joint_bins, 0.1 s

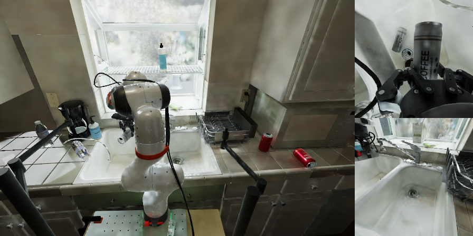R joints 2 5 20 -119 6 118 38, 483 227 79, -14 7 -99, 33 94 2, 58. Camera -478 -87 735, 88 -2 -48, -3 -100 0

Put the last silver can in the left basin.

130 134 128 133 125 129 132 169
